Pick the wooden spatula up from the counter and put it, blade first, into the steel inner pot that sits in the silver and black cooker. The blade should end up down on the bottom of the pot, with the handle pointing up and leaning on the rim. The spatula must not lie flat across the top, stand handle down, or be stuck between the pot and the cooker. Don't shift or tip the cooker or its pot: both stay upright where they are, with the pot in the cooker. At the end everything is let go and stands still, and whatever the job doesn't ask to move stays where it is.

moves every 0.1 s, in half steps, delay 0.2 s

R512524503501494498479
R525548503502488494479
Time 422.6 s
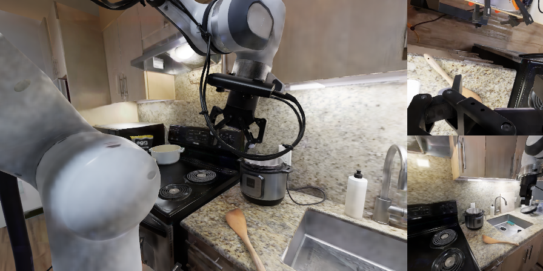C510 R514533357474596503416475549083e440448280

R536572506501480492482
R545588505501476492491
R543586504499476491500
R543586504499476491500
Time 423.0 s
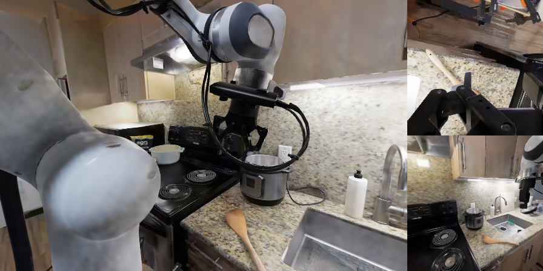C510 R516539357476597504413477544062e441447282

R545586505499474491500
R545586507500474489500
R545590507500474489500
R543592506500474489500
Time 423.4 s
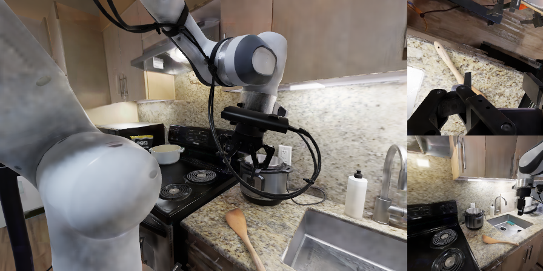C510 R522552358480598502408480535062e448444287

R542592503499474491500
R540594503499472491500
R542596503500472489500
R540594503500472489500
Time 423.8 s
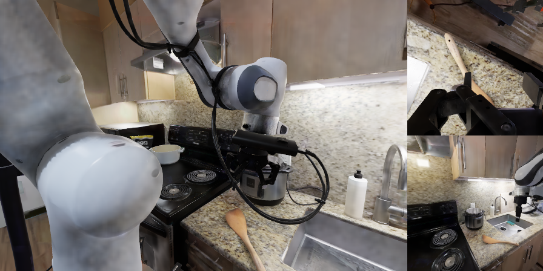C510 R528565360484599501404485524062e455442295

R538596502500474489500
R535598503500474489500
R533596504501474492500
R528598505501474492500
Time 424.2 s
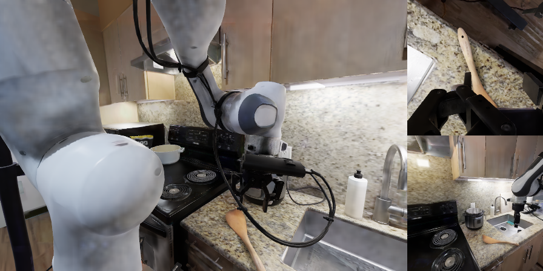C510 R533579360490599500401490512062e464441305

R526596506501476492500
R524590505501478492500
R520572504500482494500
R516562504500484494500
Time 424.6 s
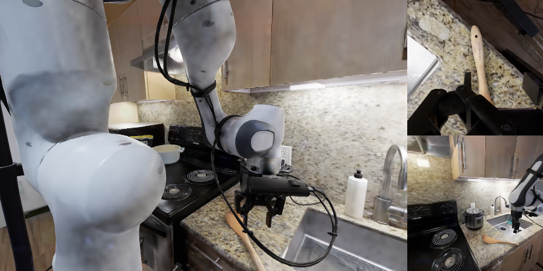C510 R536592360494600500400494500062e472443317

R513550505502486494500
R512540509501488496500
R510534508501490496500
R512528507501492496500
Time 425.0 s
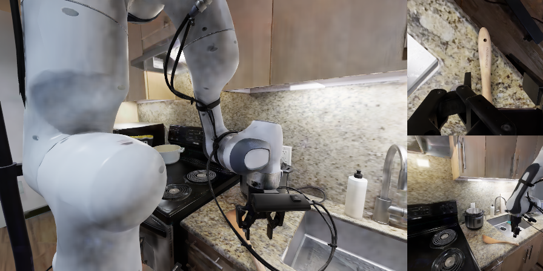C510 R537602360497600499400497492062e478446326

R512524507501492496500
R515522506501494496500
R516522504503494497500
R514522503503494497500
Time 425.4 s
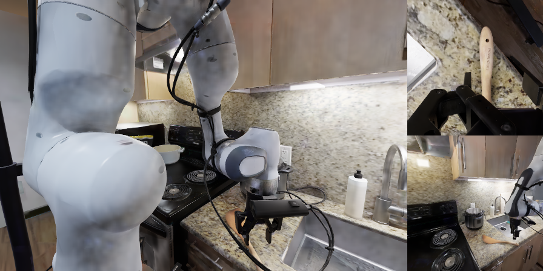C510 R537606361498600499401498489062e480448331

R514516503
R514510503
R513504505
R513502505
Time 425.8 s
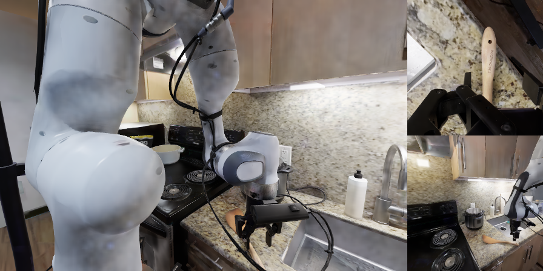C510 R537609360499600499401499486062e482449333

R511500504
R509500504
R506500502
hold
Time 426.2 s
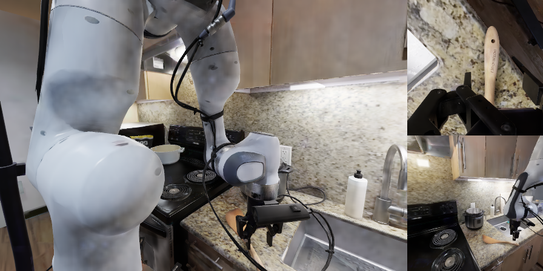C510 R538609361499600500401499486062e483449334

hold
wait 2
R496520499
R494540498
R495558496
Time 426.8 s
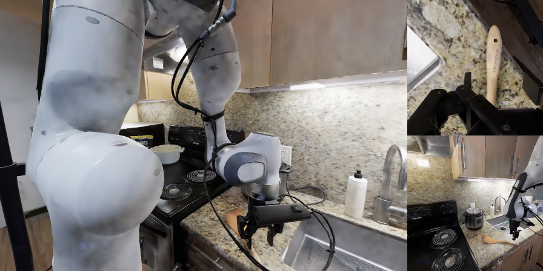C510 R539609361500600500401500486062e483450334

R498562495497502501500
R501558496
R504546500
R506536500
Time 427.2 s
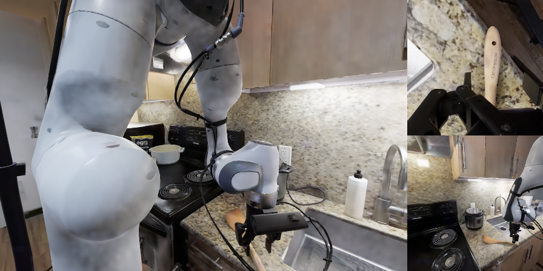C510 R538616361500600501401500486062e488453338

R506528502
R506524502
R504522501
R504520501
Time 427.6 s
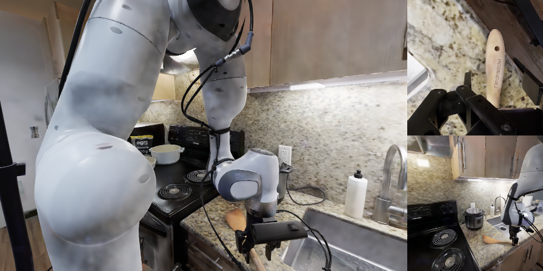C510 R538621361499600500401499487062e493457341

R504520500
R504516500
R504510500
R504504501
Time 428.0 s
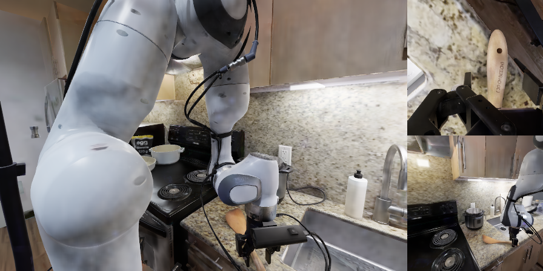C510 R538624361499600500401499487062e496459342

hold
hold
hold
hold
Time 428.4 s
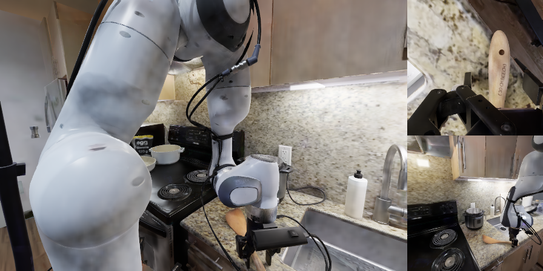C510 R538626361499600500401499487062e497460343

hold
hold
R498498499500500500460
R498498499500500500460
R498498499500500500460
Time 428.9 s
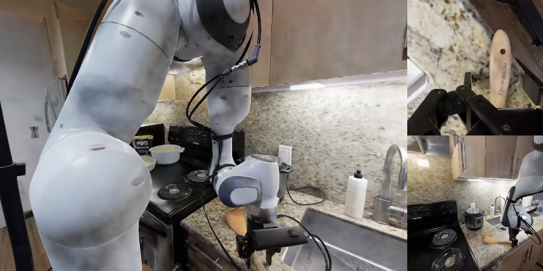C510 R538625361499600500401499487061e497460343

R498498499500500500460
R498498499500500500460
R498498499500500500468
R498498499500500500477
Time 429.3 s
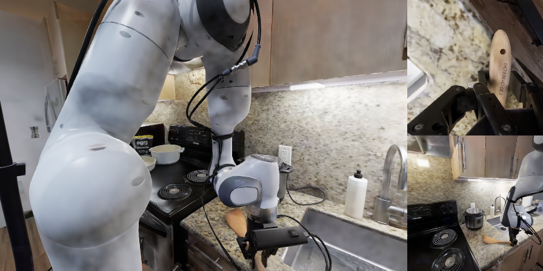C510 R538625361499600500401499487027e497460343

R498498499500500500478
R498498499500500500478
R498498499500500500478
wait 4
R504476501501498498490
R507454505501498496490
R515420512501494492490
R518392520503492488490
R521370530505490487490
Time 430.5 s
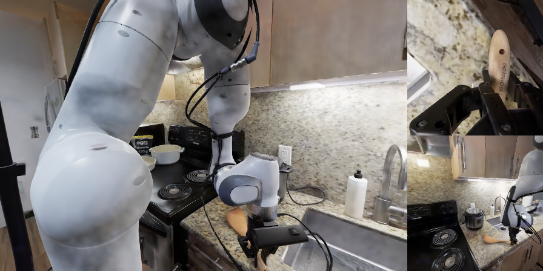C510 R540623361501600500401501486022e495459342

R520358538508490486490
R523356539506490485490
R527360541507492483490
R528376539506494485490
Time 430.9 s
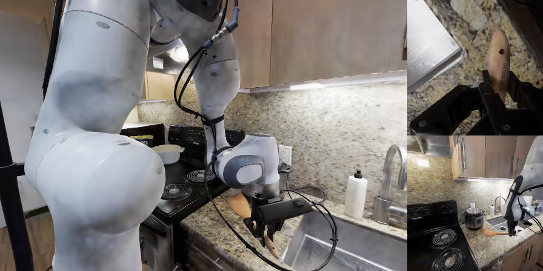C510 R547606366511599502403512479022e483451336

R528392537504496484490
R517430522501500492490
R510460508
R506482500
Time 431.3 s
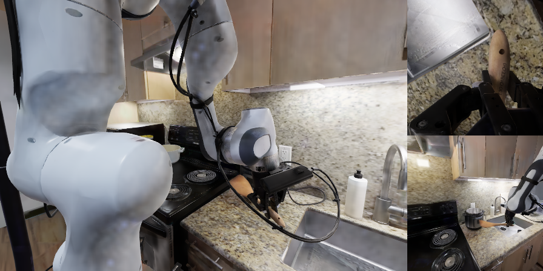C510 R552589372521598507406522474022e475444323

R505494498
R503498497496504500490
R505498498
R505496498
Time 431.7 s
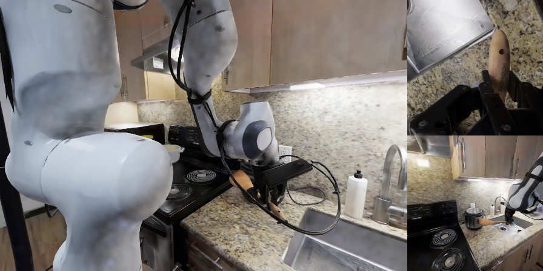C510 R552585373522597508406523474022e474443319

R507496498
R504496500
hold
hold
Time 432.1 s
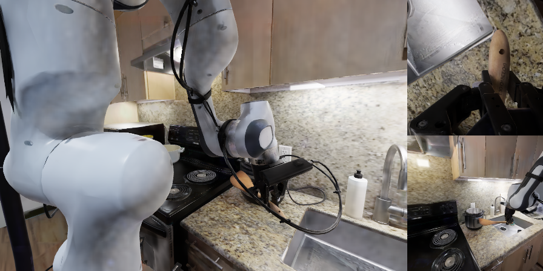C510 R553585373522597506406522475022e474443319

hold
hold
R512478513500498494490
R526454527499498487490
R544426545497500480490
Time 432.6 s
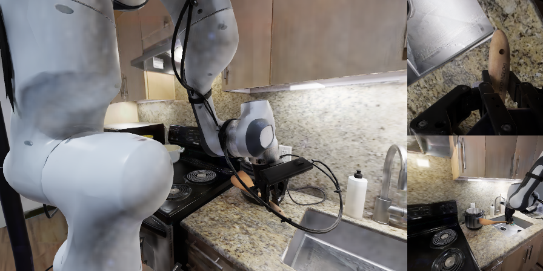C510 R553585373522597506406523475022e474443319

R557408557497500475490
R565398569496500473490
R570396575494500472490
R574402579492498471490
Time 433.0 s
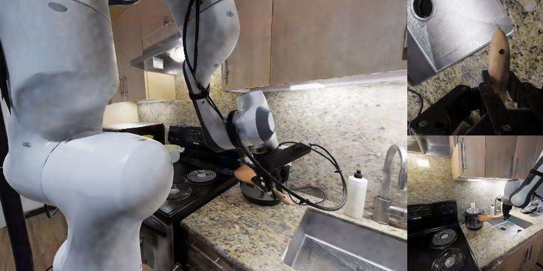C510 R560575379532595504409532474022e472443317

R577408582490498470490
R574428581489496474490
R568448578488496476490
R564466577487496480490
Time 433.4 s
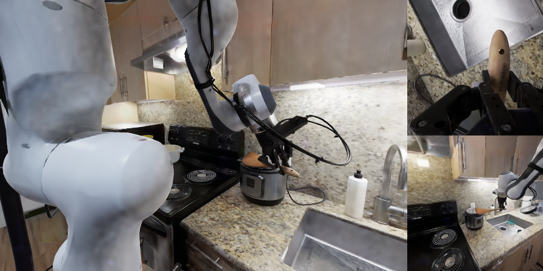C510 R572556391548588501416546472022e472443318

R564480579483492478490
R565488586478490479490
R563494587476490478490
R560498592472488478490
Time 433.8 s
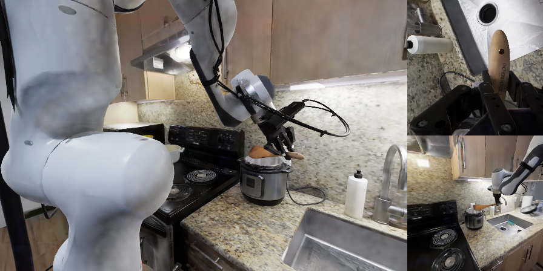C510 R580549399557582498422553467022e473444323

R559502596468484479490
R546510580472486485490
R541518581467484485490
R539522582464480484490
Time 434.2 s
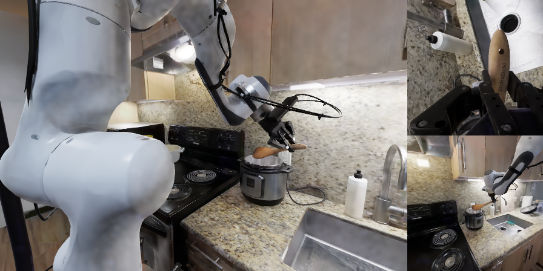C510 R588544409566575491430557457022e475448334

R534532589457478483490
R527544596453476482490
R519560593456476485490
R514570585462478487490
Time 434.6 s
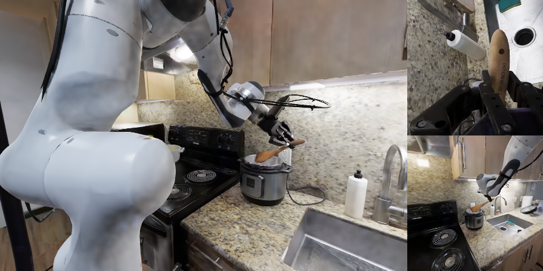C510 R593544419574566485439555443022e477453345

R513572572467482491490
R511562554474486494490
R508556544479488498490
R505552536483490500490
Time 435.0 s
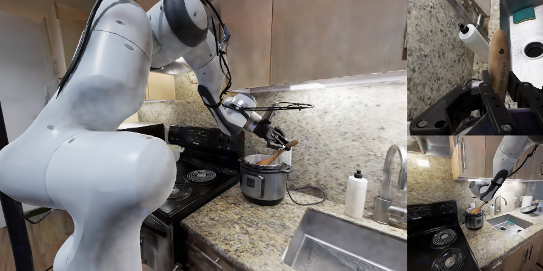C510 R594550430581556481449549429022e477461357

R501548530485490500490
R498548527487490501490
R497548525487492501490
R496550522488492502490
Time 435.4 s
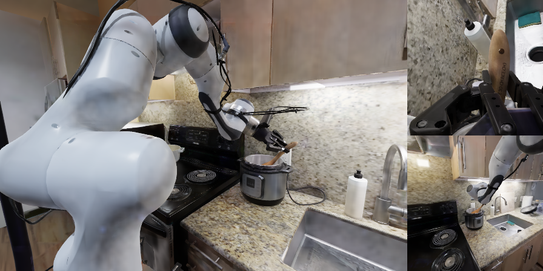C510 R595552433583553481452548426022e478465361

R496550522488492502490
R496550522488494502490
R495546517490494505490
R497540514491496505490
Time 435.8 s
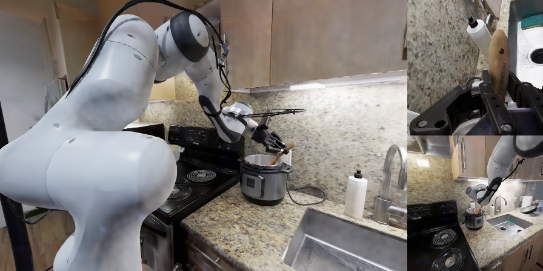C510 R595554435584551481455546424022e478467363

R496538511493496506490
R496536509493496506490
R494536509493496506490
R494538509493496506490
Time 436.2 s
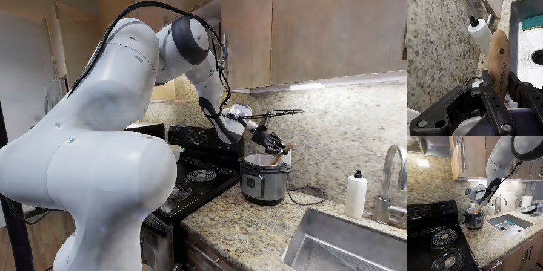C510 R595555436584550481455546423022e478468365

R495534507493496506490
R498526506496498505490
R501514503
R502508501
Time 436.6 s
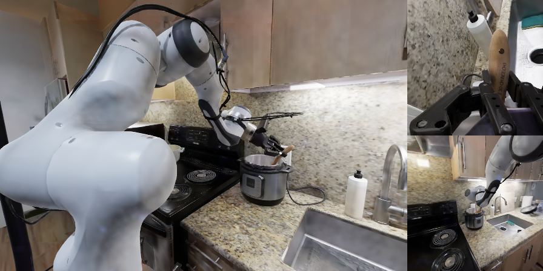C510 R595559437584550481456543421022e478469366

R498506499
R496506499
R496504499
R496504499
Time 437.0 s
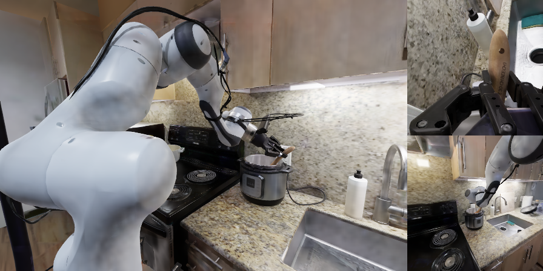C510 R595559438584551480456542421022e479470366

hold
hold
hold
R498500499502500501532
R498500499502500501532
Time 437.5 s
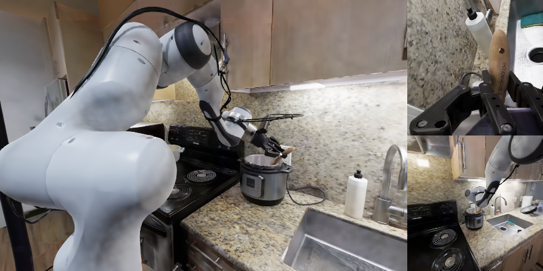C510 R595560437583551480455542421022e479470366

R498500499500500500532
R500500500500500500524
R500498500500500500516
R500498500500500500507
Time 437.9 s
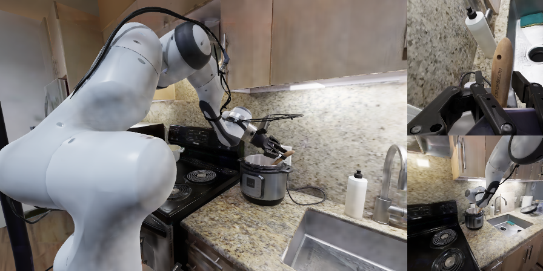C510 R595560438583552480455542421042e479470366

hold
hold
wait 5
R478486500500498500529
R454474501500500500529
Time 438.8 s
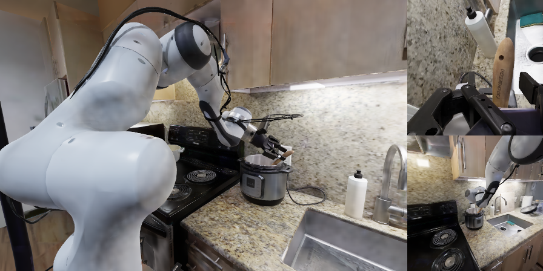C510 R595560438583552480455542421054e479470366

R430466492500500500527
R416460478500500500518
R415462464500502500509
R426468454
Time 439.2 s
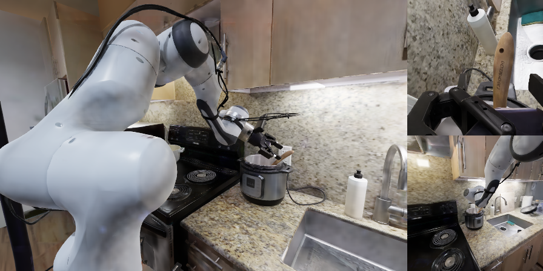C510 R590558440583552482456542420077e477468365

R440474451
R454478454501504496500
R465480458502504494500
R471482465501504492500
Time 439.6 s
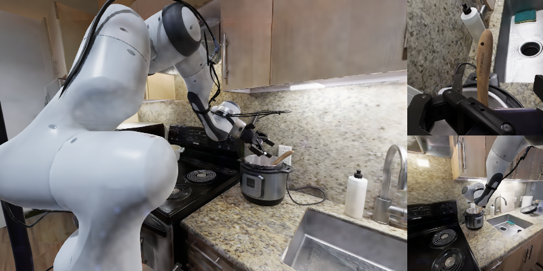C510 R580555437582554482456540420082e472462360

R474482468501504492500
R477482472501502492500
R478482474503502493500
R478480474503502493500
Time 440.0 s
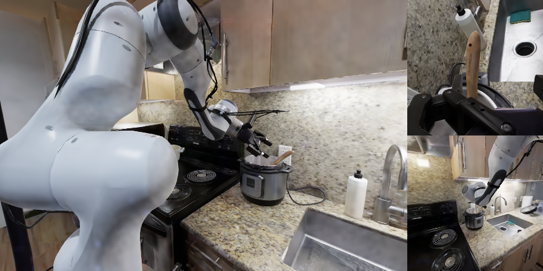C510 R576555434582554481455540420082e471459357

R482482476501502492500
R487482480501502492500
R491484484501502492500
R495484485501504492500
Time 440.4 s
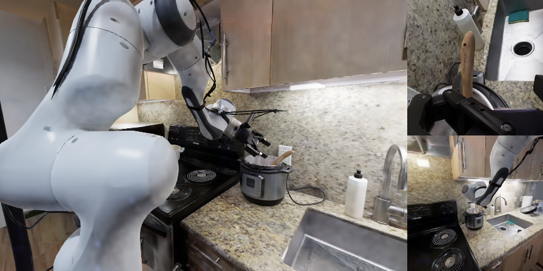C510 R574554432582554481455540420082e470458356

R497484486501504492500
R496484488503504493500
R495488490502502494500
R497492492
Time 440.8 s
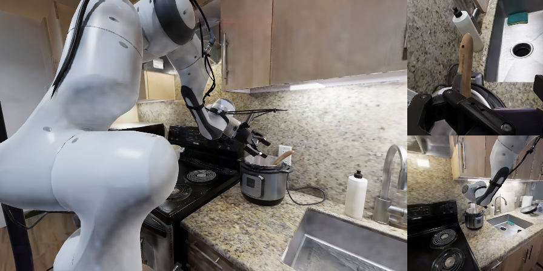C510 R574553431582553481455540420082e470457355

R498496495
hold
hold
hold
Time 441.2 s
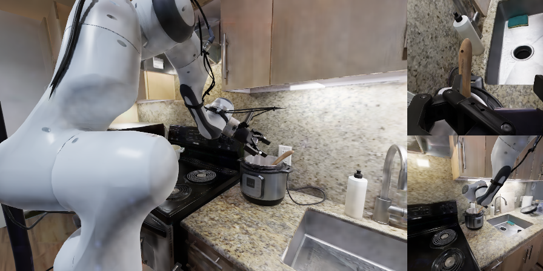C510 R573552430583552481455542421082e469456354

hold
hold
hold
hold
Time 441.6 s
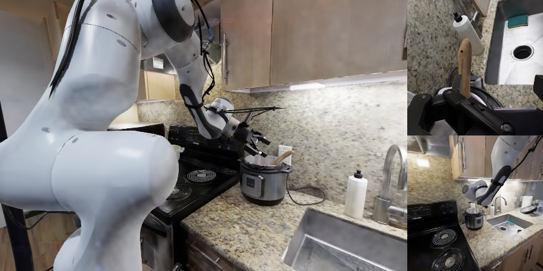C510 R573552430583552481455542421082e469456354

hold
hold
hold
hold
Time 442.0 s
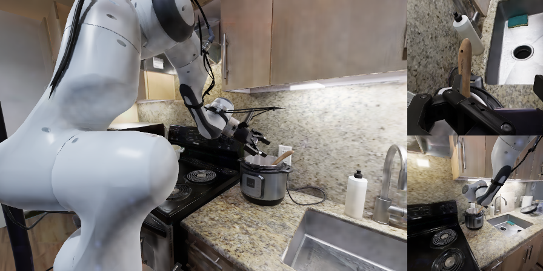C510 R573552430583552481455542421082e469456354

hold
hold
hold
hold
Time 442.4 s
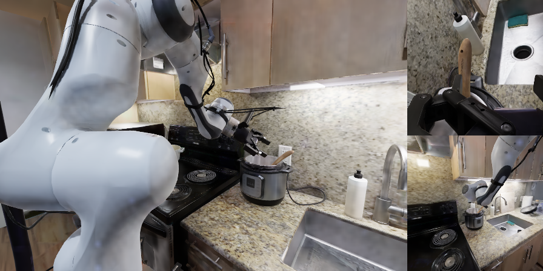C510 R573552430583552481455542421082e469456354

done
